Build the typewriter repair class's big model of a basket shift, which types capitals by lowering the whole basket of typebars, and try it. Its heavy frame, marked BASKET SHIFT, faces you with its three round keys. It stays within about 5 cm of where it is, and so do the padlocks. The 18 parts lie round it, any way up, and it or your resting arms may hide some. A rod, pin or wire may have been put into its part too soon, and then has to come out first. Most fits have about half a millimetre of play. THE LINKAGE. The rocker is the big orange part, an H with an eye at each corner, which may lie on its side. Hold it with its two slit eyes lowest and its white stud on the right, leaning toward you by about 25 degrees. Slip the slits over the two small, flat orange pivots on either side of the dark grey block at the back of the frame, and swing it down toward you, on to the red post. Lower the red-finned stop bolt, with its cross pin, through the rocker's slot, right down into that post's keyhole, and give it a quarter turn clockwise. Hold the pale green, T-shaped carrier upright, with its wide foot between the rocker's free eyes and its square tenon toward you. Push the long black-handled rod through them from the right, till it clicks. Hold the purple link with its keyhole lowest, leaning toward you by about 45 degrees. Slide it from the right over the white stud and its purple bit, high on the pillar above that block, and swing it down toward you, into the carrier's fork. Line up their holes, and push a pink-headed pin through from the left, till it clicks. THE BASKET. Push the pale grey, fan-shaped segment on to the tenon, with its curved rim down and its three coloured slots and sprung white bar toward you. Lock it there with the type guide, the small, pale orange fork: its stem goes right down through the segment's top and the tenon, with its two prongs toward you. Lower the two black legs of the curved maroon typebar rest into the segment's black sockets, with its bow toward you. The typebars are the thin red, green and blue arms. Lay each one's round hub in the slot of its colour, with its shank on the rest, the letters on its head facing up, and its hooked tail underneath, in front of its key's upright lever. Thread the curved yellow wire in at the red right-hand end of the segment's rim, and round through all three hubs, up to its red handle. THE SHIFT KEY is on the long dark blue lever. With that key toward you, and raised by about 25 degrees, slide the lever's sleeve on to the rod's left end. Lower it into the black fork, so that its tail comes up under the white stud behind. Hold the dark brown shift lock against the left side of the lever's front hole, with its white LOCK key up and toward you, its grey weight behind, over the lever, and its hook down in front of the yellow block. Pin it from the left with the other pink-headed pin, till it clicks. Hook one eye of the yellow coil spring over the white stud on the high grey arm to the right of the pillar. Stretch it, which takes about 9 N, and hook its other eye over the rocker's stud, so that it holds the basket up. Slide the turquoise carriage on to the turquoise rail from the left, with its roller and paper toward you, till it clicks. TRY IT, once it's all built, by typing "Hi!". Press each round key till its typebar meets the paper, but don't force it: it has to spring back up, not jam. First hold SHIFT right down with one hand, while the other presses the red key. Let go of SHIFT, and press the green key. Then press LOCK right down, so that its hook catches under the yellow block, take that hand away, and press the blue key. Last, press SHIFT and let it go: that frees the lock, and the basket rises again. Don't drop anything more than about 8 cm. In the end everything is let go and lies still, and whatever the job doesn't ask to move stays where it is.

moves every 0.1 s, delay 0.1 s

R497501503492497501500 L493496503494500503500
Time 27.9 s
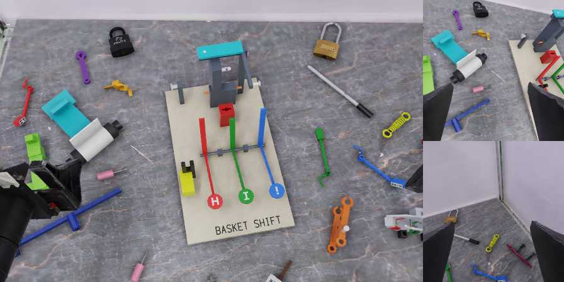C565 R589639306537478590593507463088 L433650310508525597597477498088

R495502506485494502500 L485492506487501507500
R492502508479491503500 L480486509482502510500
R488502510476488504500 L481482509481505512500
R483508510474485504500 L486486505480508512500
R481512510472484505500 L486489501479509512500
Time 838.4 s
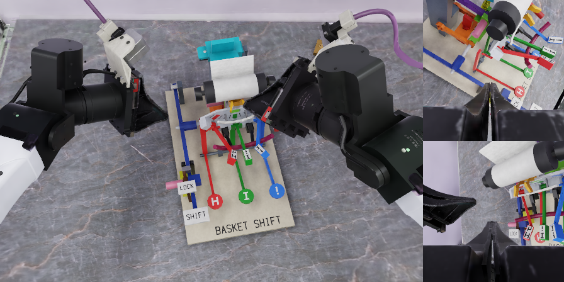C565 R510641329450551570573568503000 L477659332576550542562462432000

R497511482511486486500 L499521461483483505500
R497512485509487487500 L499521465484485505500
R495511484511486487500 L501523463483484505500
R496511485511486487500 L501524465483482505500
R496512486510487487500 L501526467484483505500
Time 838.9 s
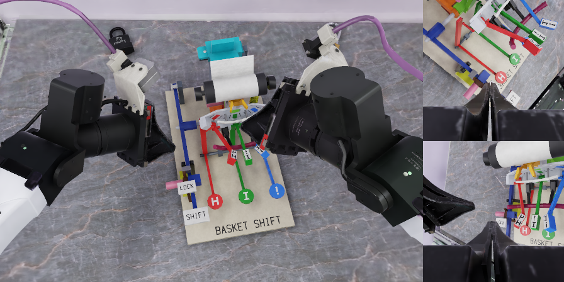C565 R509644322446551566579557521000 L480663321568560543573456447000

R496511487511487487500 L504528464484483505500
R497511488512487487500 L504527466485482505500
R498513488511488488500 L505528467485482505500
R497513488512488488500 L508530468485482505500
R496511490513487488500 L509532471486481505500
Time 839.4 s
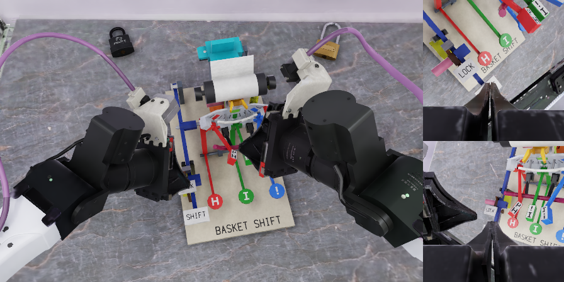C565 R508647315442552563581544539000 L486671307559570540581453463000

R496511491512488488500 L508532475488482505500
R496512490514486487500 L502526484491486504500
R495514489515484486500 L495519495494488503500
R495517487517482484500 L491514501496491503500
R494516488518482484500 L491512500497493502500
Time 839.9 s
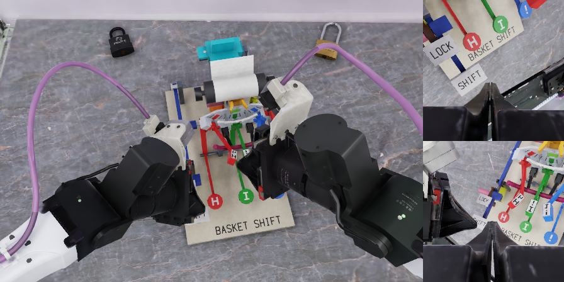C565 R506651309438552559577526558000 L491676301553575540585453476000

R494517489519482484500 L491511500498495503500
R494517491520482485500 L491511500498496503500
R494517492520481485500 L493509499498497502500
R494517494520481486500 L495506499
R494516495521481486500 L497503499
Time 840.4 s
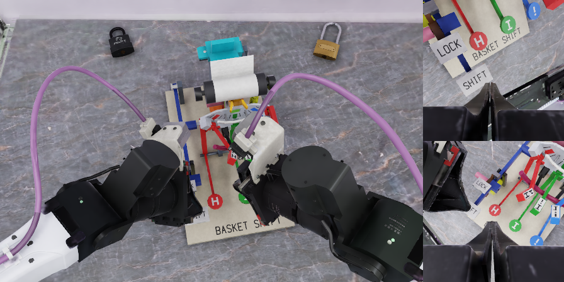C565 R504657303434552554563500578000 L490679300550577540586454480000

R493517495521481486500 L498500500
R492517495521481487500
R492516496521480487500
R492517498521481488500
R492517499521480488500
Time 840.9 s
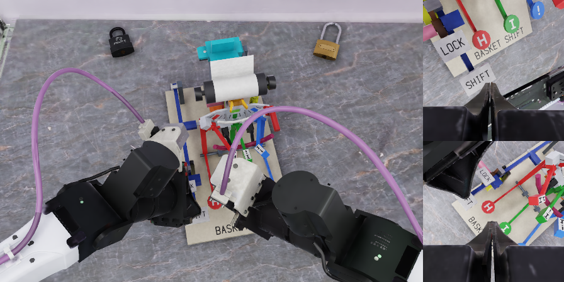C565 R503664300430552549542475587000 L489679300550577540587454481000

R491518499522480489500
R490519499522479489500
R489519499522478490500
R488517499521478490500
R488518501521478491500
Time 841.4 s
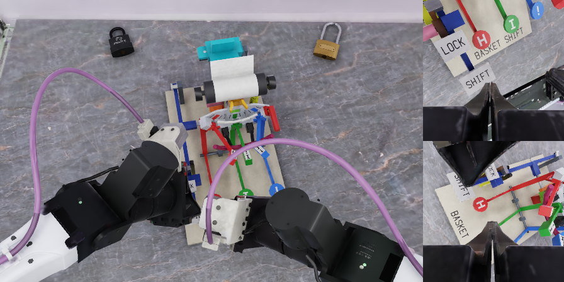C565 R502672300428552545518450585000 L489679300550577540587454481000

R488519502521478491500
R488523502521478491500
R488525503521478490500
R488523505520479491500
R488521506520479492500
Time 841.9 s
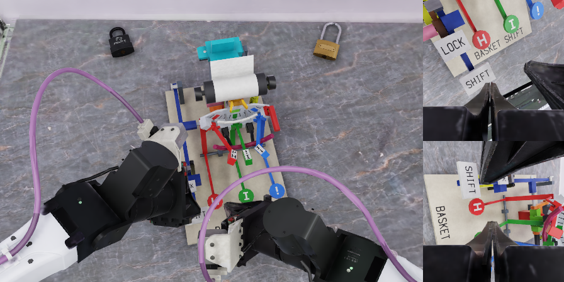C565 R499679300424552539491432573000 L489679300550577540587454481000

R489519507518481494500
R491518508517482495500
R491516507515484496500
R491514506513486496500
R492513505511488497500
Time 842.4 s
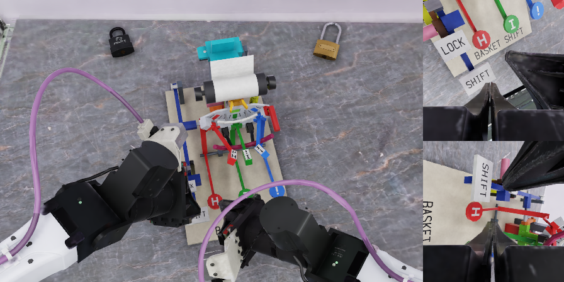C565 R497686302422551535474421556000 L489679300550577540587454481000

R494512504509489498500
R496513505507491498500
R497513505506492498500
R496512504504492498500
R497513504504493498500
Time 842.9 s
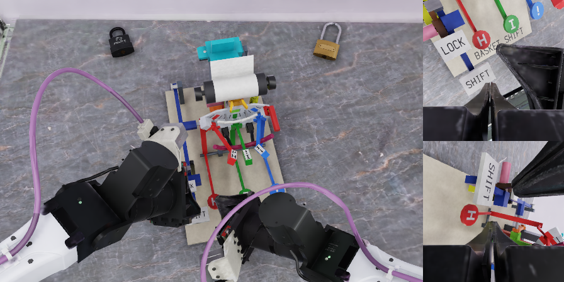C565 R496688305420550533468417546000 L489679300550577540587454481000

R498513504503493498500
R498513503503493498500
R499512501502494499500
R499511499501495499500
R499510497500496499500
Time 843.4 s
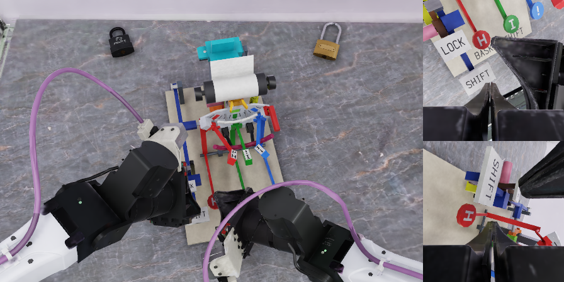C565 R495689307419549532465416541000 L489679300550577540587454481000

R499509497499497499500
R500510497499497499500
R500510497498498499500
R500509498
R500506499
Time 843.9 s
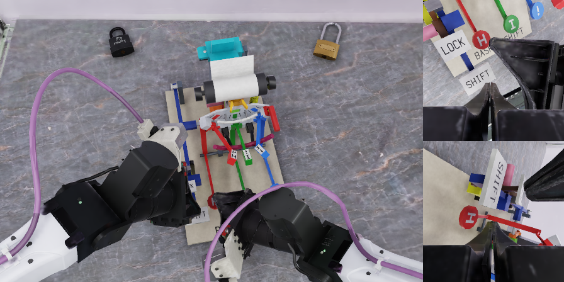C565 R495691306419550530464416541000 L489679300550577540587454481000

hold
hold
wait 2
L500504500
L500508500
L500511501
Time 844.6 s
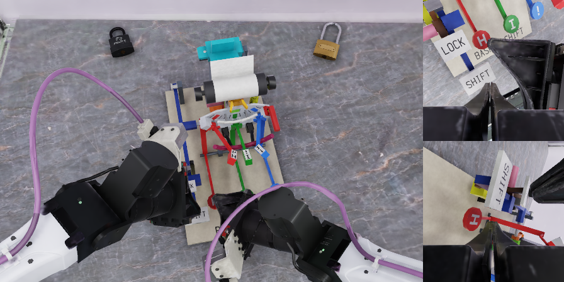C565 R495691306419550530464416541000 L489680300549577540587454481000

L501512502
L503510503
L504510504
L505510503
L505510503
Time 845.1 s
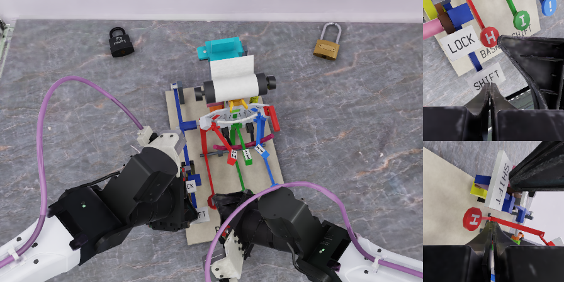C565 R495691306419550530464416541000 L488685299549578539587455481000

L505511503
L505512503
L505512502
L505514502
L505514501
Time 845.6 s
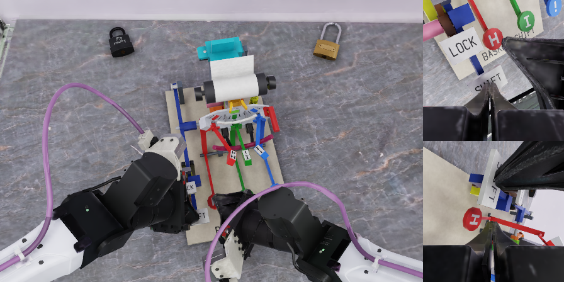C565 R495691306419550530464416541000 L488688300549577540587454481000

L505515501
L505514500
L505513500
L505511500
L504511500
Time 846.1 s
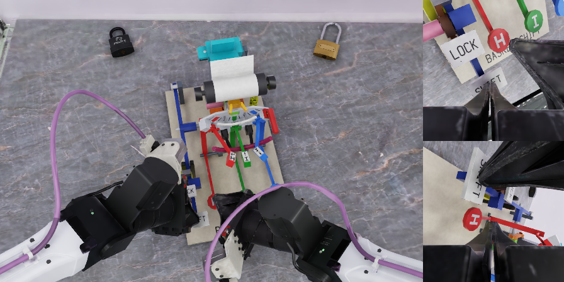C565 R495691306419550530464416541000 L488692300550577540587454481000

L504512500
L504512500
L504510500
L503507500
L503505500
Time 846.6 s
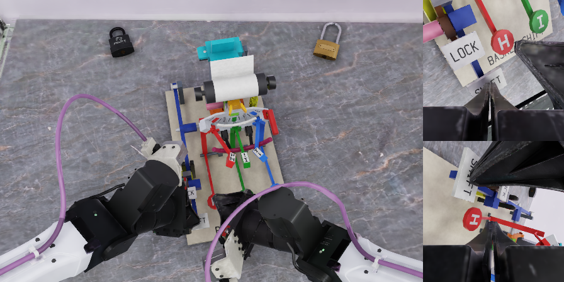C565 R495691306419550530464416541000 L488694300550577540587454481000

L503504500
L503504499
L502505499
L502504499
L502504499
L501503499
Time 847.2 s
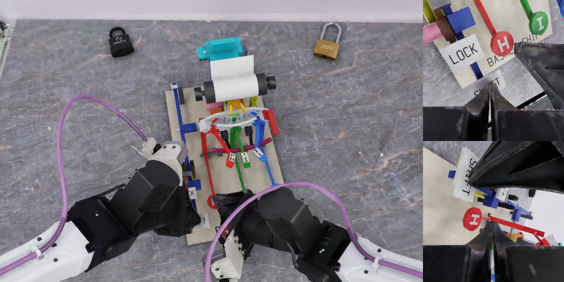C565 R495691306419550530464416541000 L489695300550576541586453481000

L500503498
L499503498
L498503498
L499503498
L499503498
L499503498
L499502498
L498502498
L498502498
L498502498
L499502498
L499502498
L499502498
L499502498
L499502498
L499502498
R500504500 L499502498
R500509500 L499502498
R500512500 L499502498
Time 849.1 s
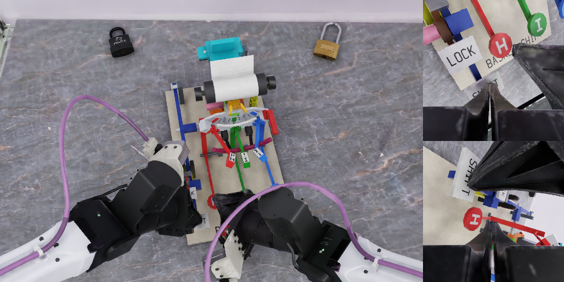C565 R495693306419551529463417542000 L489695300550576541586453481000

R499511501 L499502498
R496506500503499503500 L499502499
R495503499503499504500 L498502499
R496504498503499503500 L499502499
R497507496 L498502499
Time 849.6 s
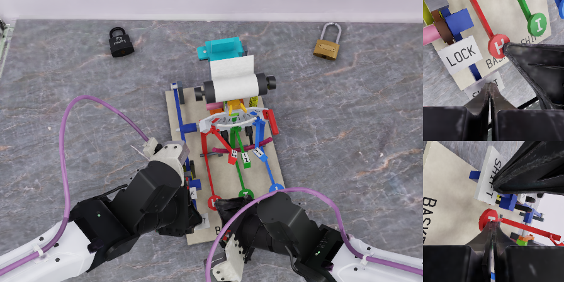C565 R496699305420552529462418542000 L489695300550576541586453481000

R497508496 L498502499
R497509496 L498502499
R497509496 L498502499
R496508496 L498502499
R496507496 L498502499
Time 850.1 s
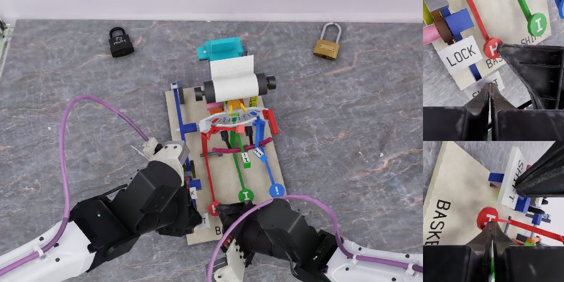C565 R496704304420552529462418542000 L489695300550576541586453481000

R496507497 L498502499
R496504497 L498502499
R496503497 L498502499
R496502498 L498502499
R496503498 L498502499
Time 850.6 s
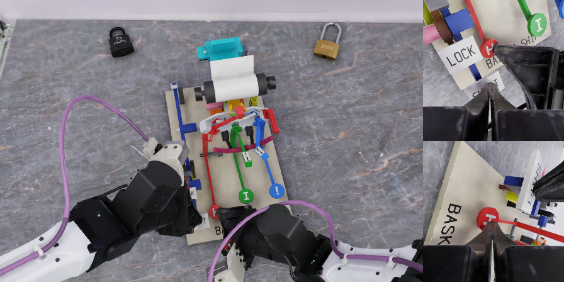C565 R496707304420551530462417541000 L489695300550576541586453481000

R497504497 L498502499
R497504497 L498502499
R497504497 L498502499
R497503497 L498502499
R497502497 L498502499
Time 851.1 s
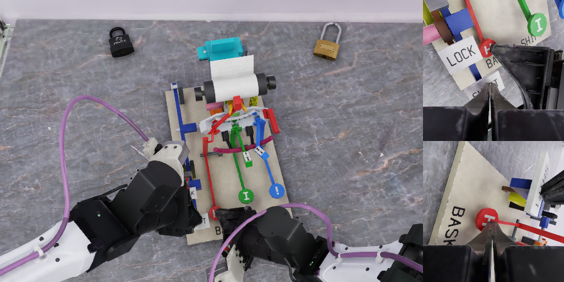C565 R496708304419550530463416540000 L489695300550576541586453481000

R498502497 L498502499
R499502497 L498502499
R499502497 L498502499
R499502497 L498502499
R499502497 L498502499
R499502497 L498502499
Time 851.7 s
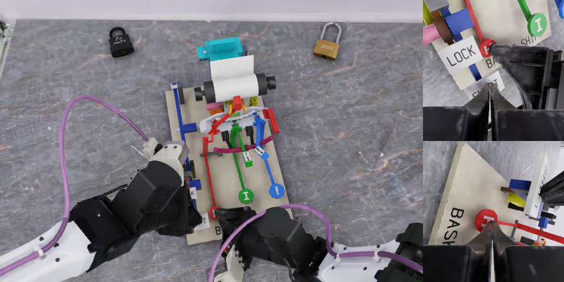C565 R496708304419550531463416539000 L489695300550576541586453481000

R499502497 L498502499
R500502498 L498502499
R500502498 L498502499
R500502499 L498502499
R501502499 L498502499
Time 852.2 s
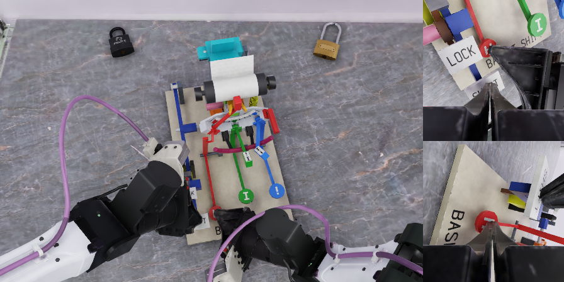C565 R495708303419550531464416540000 L489695300550576541586453481000

L498502499
L498502499
R500501499 L498502499
R500501499 L498502499
R501501499 L498502499
L498502499
L498502499
L498502499
L498502499
R500502499 L498502499
R500501499 L498502499
L498502499
R501502500 L498502499
R502503500 L498502499
R502503500 L498502499
R501503500 L499502499
R501503500
R500502500
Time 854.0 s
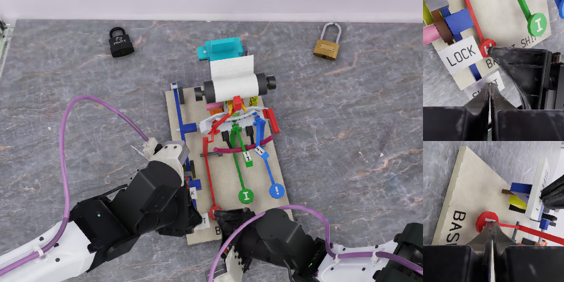C565 R495709303418550530464416540000 L489695300550576541586453481000

R500502500
R500502500
R501502500
R500502500
R500494501 L499501499
R500485503 L499500499
R500478504
R499470507
R496463513503501502500
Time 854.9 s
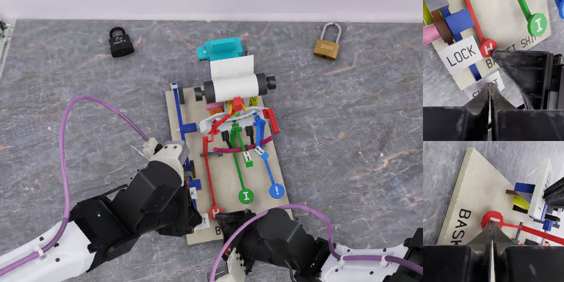C565 R497708301420553527461419543000 L489695300550576541586453481000

R494459516504502503500
R494458516504502503500
R494458515505501503500
R502461514505501503500 L499494501
R510465514505501504500 L498488503501499500500
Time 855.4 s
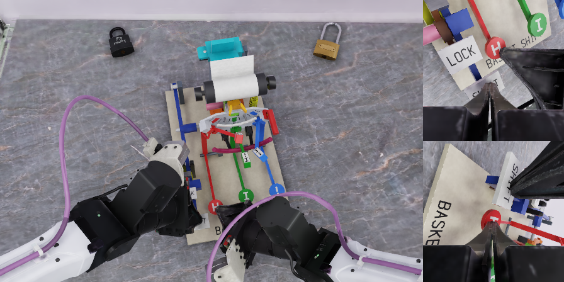C565 R496700304420554527460420544000 L489695300550576541586453481000

R521470514506501504500 L498482503
R527474513506500503500 L498477504
R531479510506498503500 L500472504
R532482508506497502500 L502467506502500498500
R519482505507496503500 L506461508504500496500
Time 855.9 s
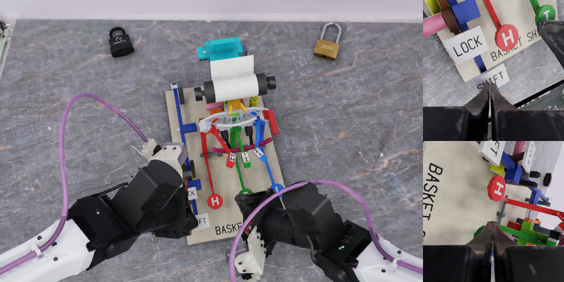C565 R509696308421554530463420547000 L487695298545581537589458483000

R506483502507496503500 L509455512506500494500
R496483500507495503500 L511451514508500492500
R494483502507496503500 L512448515509500491500
R495482504508497503500 L512446516510500490500
R495481505508498504500 L513444516510500490500
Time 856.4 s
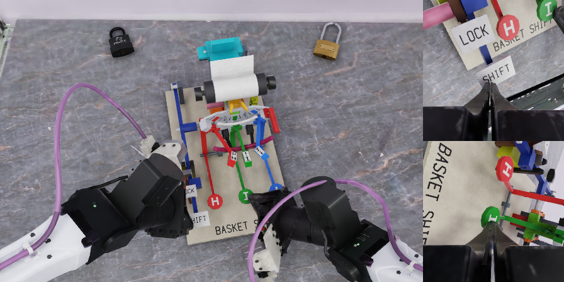C565 R512696308421554528462420547000 L485690297542584534591460485000

R495482505507499504500 L510451525510500490500
R496484505506499503500 L507459532510500490500
R496489505505500502500 L506466536510500490500
R497492504503500502500 L509469530510502490500
R497494504 L513468527510503490500
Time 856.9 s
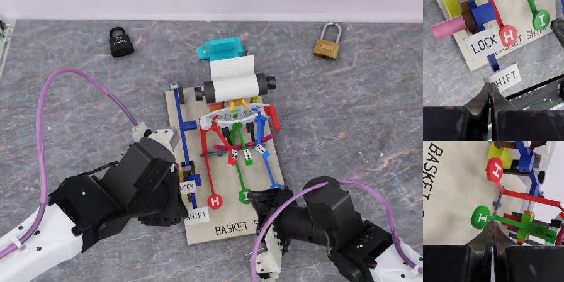C565 R511693308419551529463417542000 L482687301541584534591461487000

R498496503 L515466527511503489500
R499497502 L514465529511502489500
R499498501 L513466530511502490500
L514465530512502490500
L514465530512502490500
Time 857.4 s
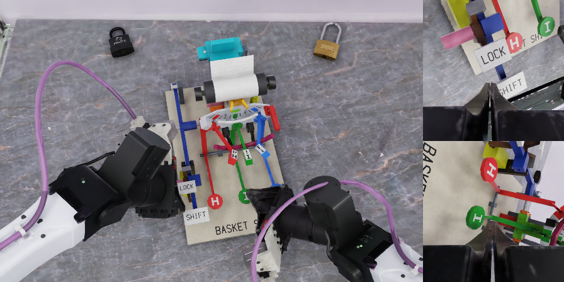C565 R511692309419550530464416541000 L482687304542585533591461487000

L513466529512502490500
L514466526512502489500
L515466524512502489500
L516465522512502489500
L517465522512502489500
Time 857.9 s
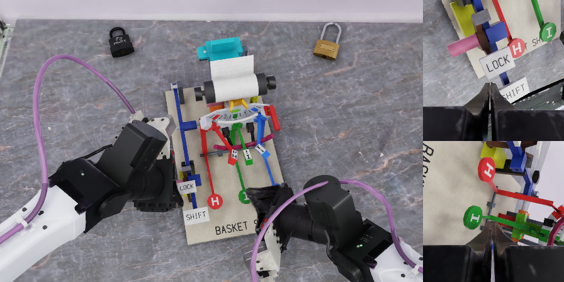C565 R511692309419550530464416541000 L481687306542585532591460486000

L516465523512501490500
L516465523512501490500
L515468521512501491500
L511477516509501492500
L507486509506500495500
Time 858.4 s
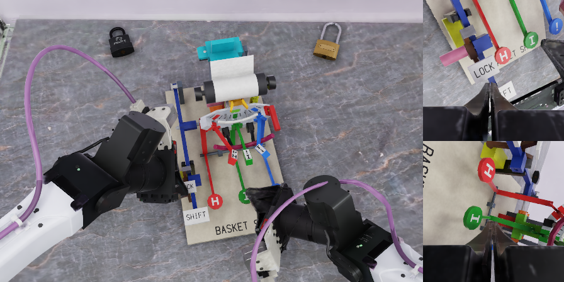C565 R511692309419550530464416541000 L484681310547580538588456482000

L504491505504500497500
L502493502503500498500
L501495501
L501497500
L500500499
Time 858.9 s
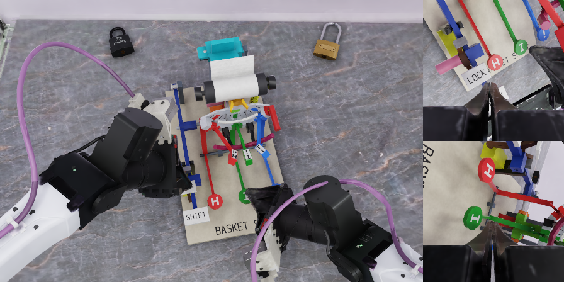C565 R511692309419550530464416541000 L485678312550576541586454481000

L500502499
L500502499
L500502499
L499502499
L499502500
L499502500
L499502499
L499502499
L499502499
L499502500
L499502499
R500505501
R500510501
R500514501 L499502500
R500516501
R501517497
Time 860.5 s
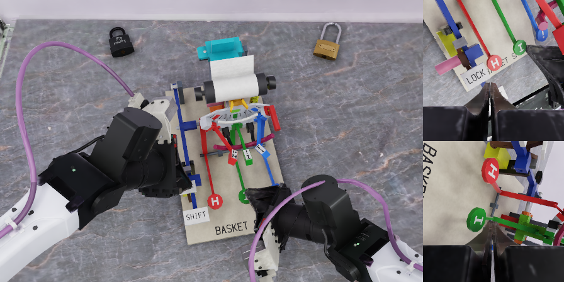C565 R510694310419550530464417542000 L485678312550576541586454481000

R502518494
R502518492
R502517493
R503518494
R504520493
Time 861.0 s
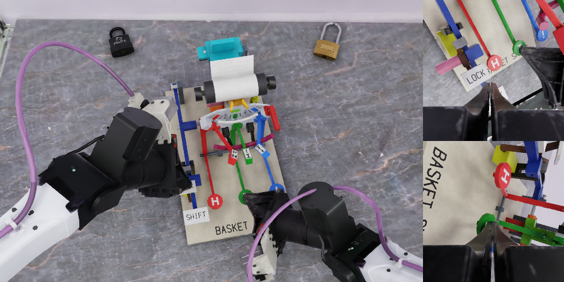C565 R509698308418549530464416540000 L485678312550576541587454481000

R505523493
R505522493
R505520494
R505517495
R505513496
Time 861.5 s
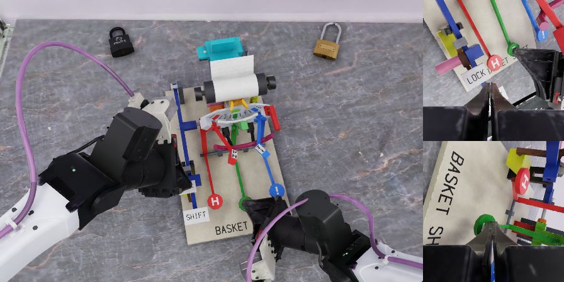C565 R509704307418550529464416541000 L485678312550576541587454481000

R505512496
R506513496
R507515495
R507516495
R507516494
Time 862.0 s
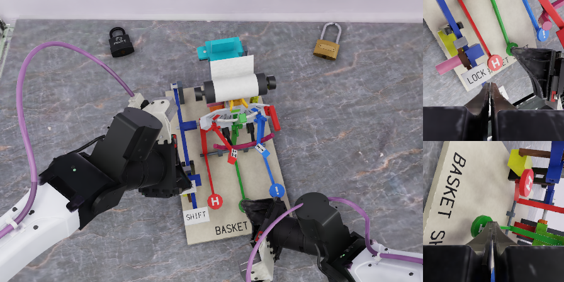C565 R509705307418548530465415539000 L485678312550577541587454481000

R507516494
R508514494
R508512494
R507510495
R508511495498501498500
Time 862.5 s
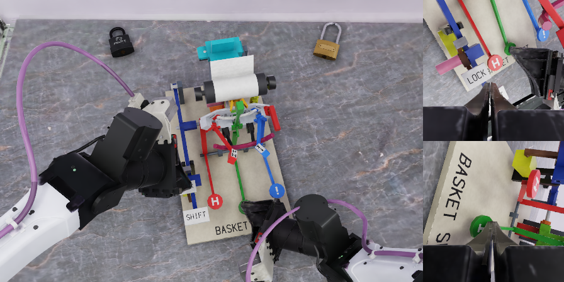C565 R509707307418548530465415539000 L485678312550577541587454481000

R508511494498501498500
R508511494498501498500
R507510495498501498500
R505508497498500498500
R503505499
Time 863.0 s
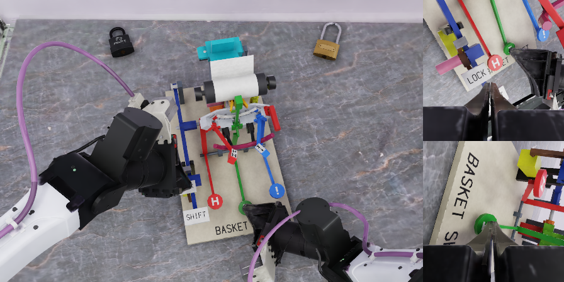C565 R510709306418549530464416540000 L485678312550577541587454481000

R502503499
R501503498
R501502498
R501502498
R501502499
R501502499
R501502499
R501502498
R501502499
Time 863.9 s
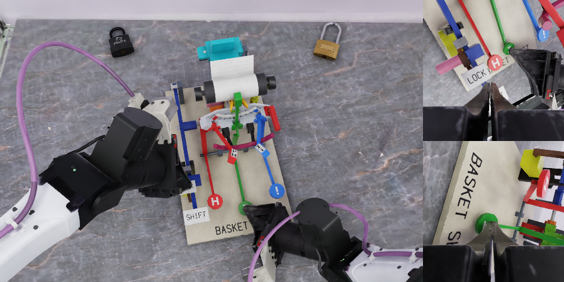C565 R510709305418549530464416540000 L485678312550577541587454481000

R501502499
hold
hold
hold
hold
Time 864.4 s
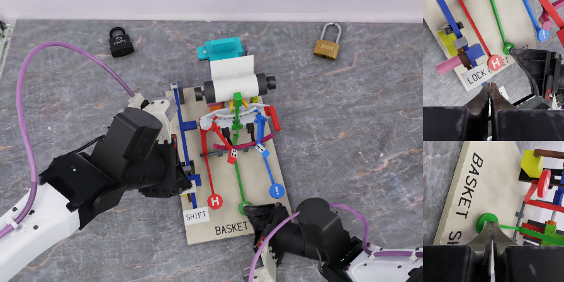C565 R510709305418550529463416540000 L485678312550577541587454481000

R500502499
R500502499
R500502499
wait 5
R500492502 L501500499
R501484504500501500500 L502499498
R500476505 L501499498
R498468508
R496464513502501502500
R495462516503501502500
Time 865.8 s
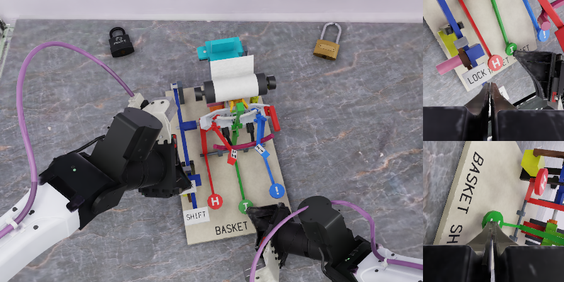C565 R512705304420553528461418543000 L485678312549577541587454481000

R495462515503501503500
R494461513504500503500
R501464511504499503500 L501499499
R509466511504499503500
R519472511505499503500 L501503499
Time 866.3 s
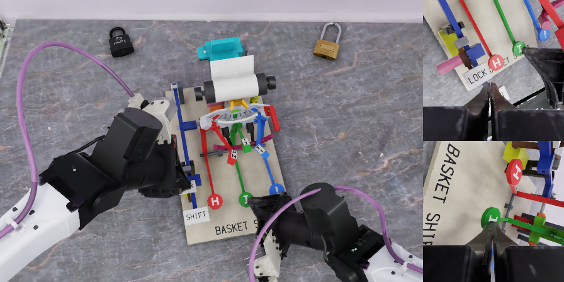C565 R514698308421554529462420545000 L485678312549577541587454481000

R525476510505497503500 L501507499
R526476510507495504500 L501511500
R526476509507494504500 L502510502
R517478508508495503500 L503508505
R503479504508494503500 L504507506503500498500
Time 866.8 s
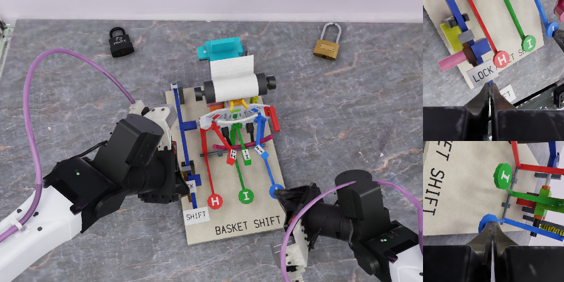C565 R528697311422555531464421549000 L484683310548579539588455482000

R492478502508493504500 L504508506503500498500
R490477504508494504500 L504509506502500498500
R490477505508494504500 L504510505
R491476506509495504500 L505510505
R492478507508496504500 L505511505
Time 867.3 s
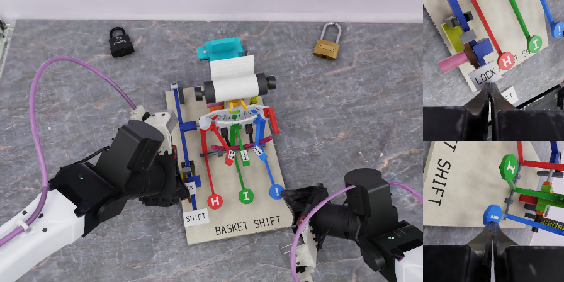C565 R527696310421554529463420547000 L484687310548578539588455482000

R494483505506497503500 L505510505503500498500
R496489504504498502500 L505510505503500498500
R498494504503500501500 L504508506503500498500
R500498503 L504506506502500498500
R500499502 L504506506
